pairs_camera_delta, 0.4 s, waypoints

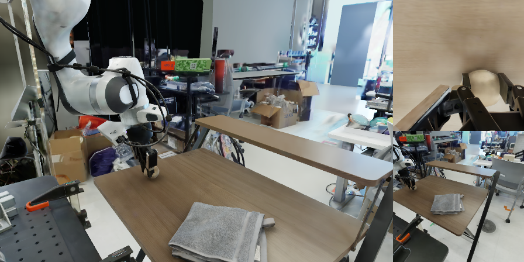R -153 125 806, 11 92 37, -59 -24 77, 39. Camera 384, 0 -96 -30

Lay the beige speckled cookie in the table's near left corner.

position x=-67 y=-16 z=-20 rotation rx=-0.1 ry=+0.2 rz=+0.1 grip=-39
